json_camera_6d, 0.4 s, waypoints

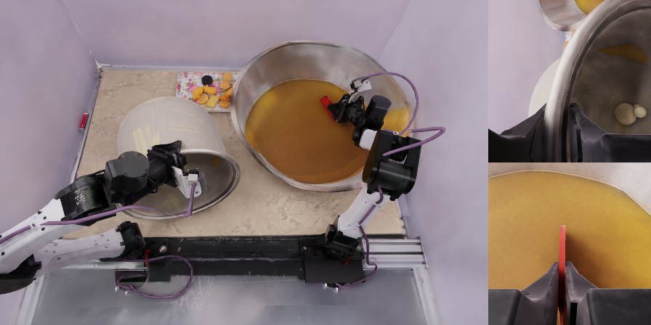R 315 -204 1065, -43 -66 61, 90 -25 35, 5. L -156 -34 728, 59 -47 66, 9 85 52, 19. Camera 965, 4 -45 -89
{"right": {"position": [0.315, -0.204, 1.065], "rotation": [0.077, -0.704, -0.706, 0.901, -0.254, 0.352], "gripper": 0.005}, "left": {"position": [-0.156, -0.034, 0.728], "rotation": [0.801, 0.250, -0.544, 0.090, 0.848, 0.522], "gripper": 0.019}}

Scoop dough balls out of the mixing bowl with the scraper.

{"right": {"position": [0.312, -0.202, 1.065], "rotation": [0.079, -0.712, -0.697, 0.901, -0.248, 0.355], "gripper": 0.000}, "left": {"position": [-0.155, -0.034, 0.728], "rotation": [0.800, 0.248, -0.546, 0.097, 0.845, 0.526], "gripper": 0.000}}
